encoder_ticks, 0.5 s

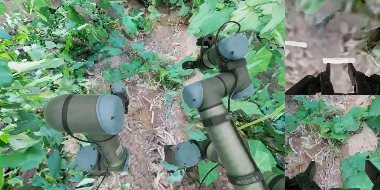R joints -71 -55 -112 -76 83 15, 378 -297 462, 47 2 -88, 2 -100 -1, 88. L joints -93 -102 -141 -29 87 263, 355 81 14, -2 -5 -100, 100 5 -2, 35. Camera -90 -13 1038, 48 -3 -87, -4 -100 1
1235,1427,776,1178,2990,2219,88,986,892,446,1723,3037,5042,35

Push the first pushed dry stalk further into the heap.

1235,1427,776,1178,2990,2219,88,989,908,445,1703,3048,5124,34
